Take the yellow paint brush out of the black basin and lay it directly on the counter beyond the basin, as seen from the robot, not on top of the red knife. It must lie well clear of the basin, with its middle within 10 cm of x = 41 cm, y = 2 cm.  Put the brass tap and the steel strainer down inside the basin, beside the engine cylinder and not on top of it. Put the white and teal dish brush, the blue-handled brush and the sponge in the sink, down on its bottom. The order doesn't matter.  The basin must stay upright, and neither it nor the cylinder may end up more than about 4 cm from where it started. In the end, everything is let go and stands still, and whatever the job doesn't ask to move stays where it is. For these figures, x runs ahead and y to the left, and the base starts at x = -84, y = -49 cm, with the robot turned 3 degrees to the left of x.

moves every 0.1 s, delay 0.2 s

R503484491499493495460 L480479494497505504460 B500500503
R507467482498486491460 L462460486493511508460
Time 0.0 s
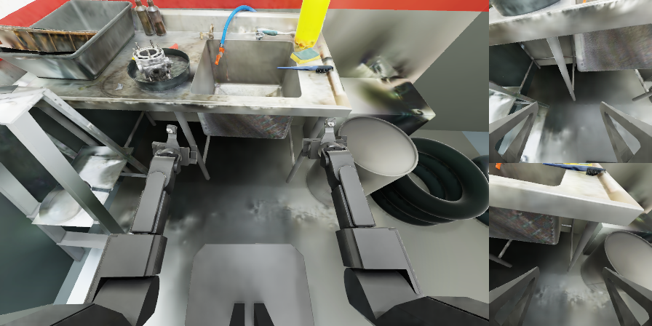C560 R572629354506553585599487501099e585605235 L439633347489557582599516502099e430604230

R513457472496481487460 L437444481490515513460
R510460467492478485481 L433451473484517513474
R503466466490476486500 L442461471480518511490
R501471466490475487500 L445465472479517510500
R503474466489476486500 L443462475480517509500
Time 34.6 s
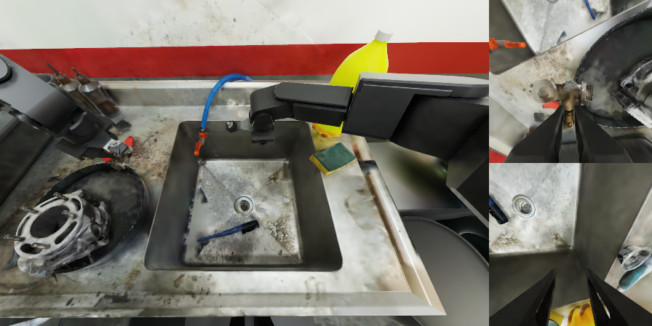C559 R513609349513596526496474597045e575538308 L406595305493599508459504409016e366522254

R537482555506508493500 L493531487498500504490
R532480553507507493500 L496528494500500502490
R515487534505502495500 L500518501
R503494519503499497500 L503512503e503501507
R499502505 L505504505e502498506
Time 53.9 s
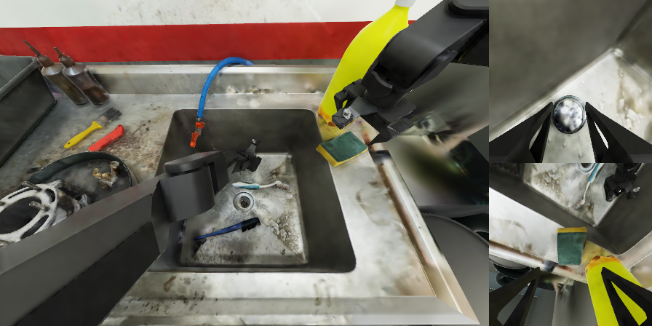C560 R566579319510599508452497588096e623505284 L514676356546573551575499433051e469579291

L499501501e497502500
L505500499
L500502499
L497503501e498502500
L504500499
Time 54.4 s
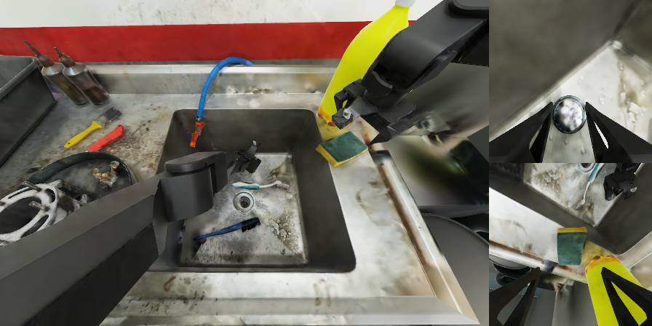C560 R566579319510599508452497588096e623505284 L511676357545573552575500434051e469579291

L503501499497495495490
L503503496e502501500
L498503500
hold
hold
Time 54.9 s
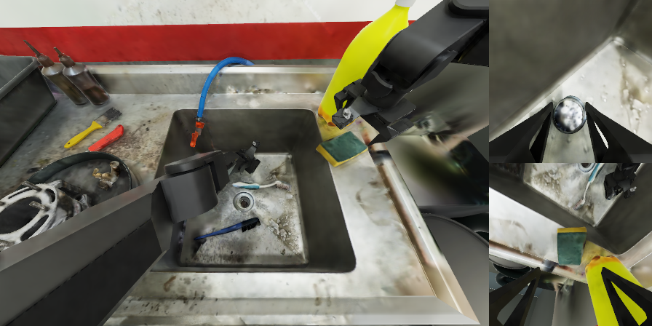C560 R566579319510599508452497588096e623505284 L512676357546573551574501433051e469579291

hold
hold
hold
Re499499501 L501498500e496500499
Re499499502 L501495500e496497499
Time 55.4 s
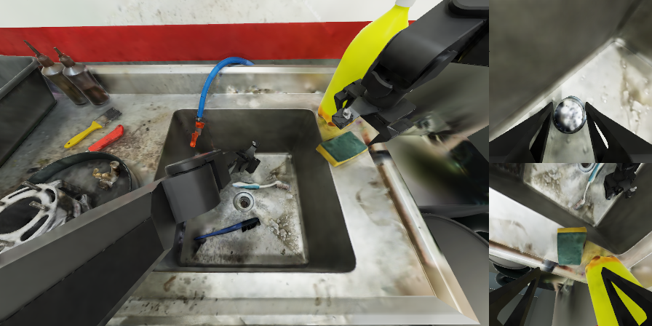C560 R566579319510599508452497588096e623505284 L512676357545573551575500434051e469579291

Re499498502 L501491500e496494500
Re499497502 L498496492502510506490e497492498
R499499498e499496503 L495490500e498489498
R499499498e499496503 L495492494502510507490e498489497
R499499497e499496503 L494486503499494498490e500488496
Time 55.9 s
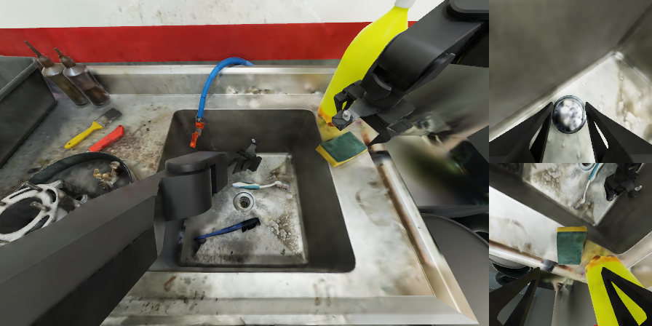C560 R567579320511599509451497587096e623505284 L514675356546573550571502430051e469578292

R498496498e499494503 L502486498e501486496
R497493500e499492503 L507485495e502486497
R498495501e499493503 L506490487500512505490e500487496
R498496498e499494504 L495486499497495497490e501486495
R498492500e499490503 L498483498e500484497
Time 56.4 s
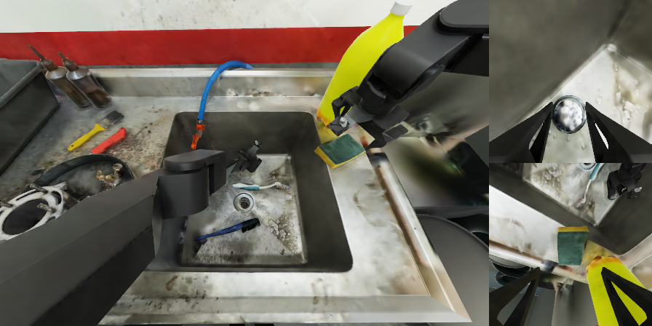C560 R569582318511599508451498587096e625505284 L515672357546573551574501432051e470575292

R497491501e498489503 L503482497e501483497
R498493502e498492504 L504488487501512506490e502484495
R498496498e499493504 L494486498497493498490e504484494
R498489500e499487503 L499482497e501481496
R499489505e499488503 L501485489501512506490e501481495
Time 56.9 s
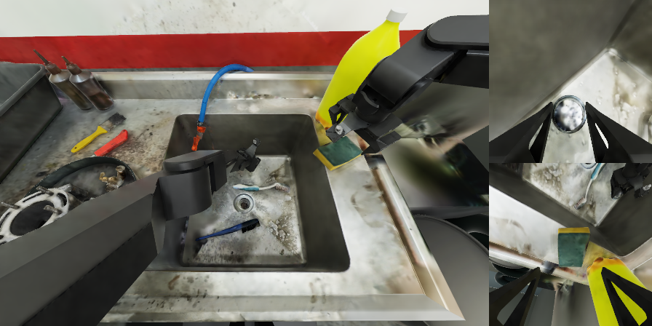C560 R569583314510599507452499588096e624506282 L514669357544571555581495441052e469573290

R498496497e499492504 L494483497497493497490e504482493
R498488499e498485503 L499480495e501479495
R499488505e498488503 L501486487501512506490e503481495
R496495495497501501500e498492504 L493489495497494498490e506485492
R497486499e498485503 L499486495e501485495
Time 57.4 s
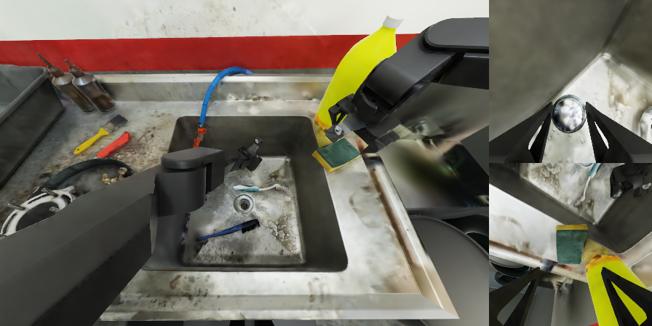C560 R568589317511599509452497588096e623510283 L513673357545573551574502432052e468575292

R497484502e498485503 L503483499e501485497
R497487502e498488503 L504485499e501487498
R497491501e498491503 L505488498e501490498
R498494503 L503497491501511506490e500494497
R497498501 L495496501498494497490
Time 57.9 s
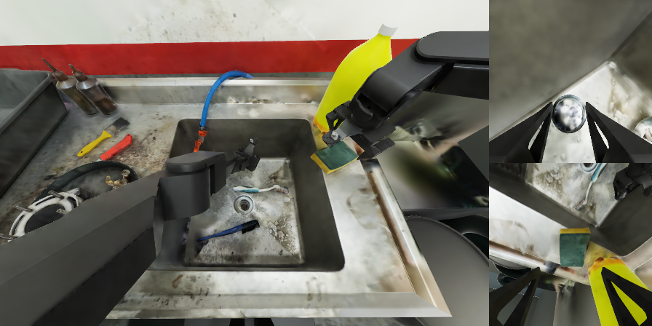C560 R568592320511599508453498588096e623515286 L515676358547573549570503429052e469580294

R497500500 L499500494502508505490e499499496
R497501501 L498497501e499500495
R497501501 L495497503e500500495
R497501501 L495496504e500500495
R497501501 L495496504e500500495
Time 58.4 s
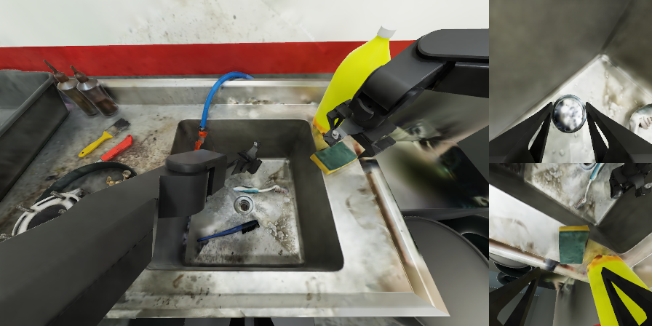C560 R568593320511599508453498588096e623515286 L515677357546573550574499433052e469579295

R497501501 L496496504e500500495
L498497502e502501494
Le503502493
Le503502493
Le504502493
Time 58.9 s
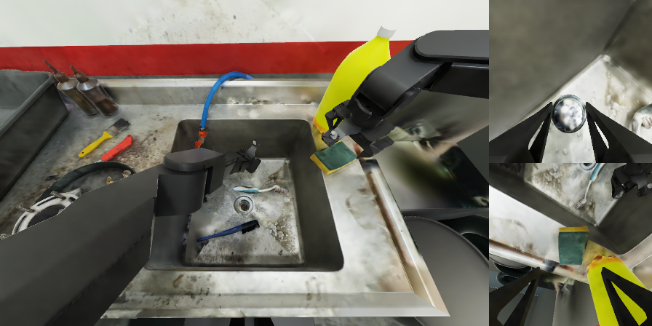C560 R568593320511599508453498588096e623516286 L514677358546573550574499433052e468579295

Le504502493
Le504503492
Le504503492
R501498500 L500500501496490494490
R500497500 L507505489
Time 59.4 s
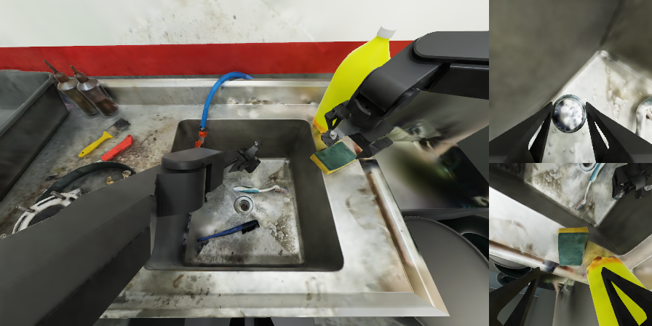C560 R568594320511599507453499588096e623516286 L512675362545572553575501434052e468579295

R500498500 L506505491e502504493
L503503493e495504495
L502500498497495495490
hold
R501498500
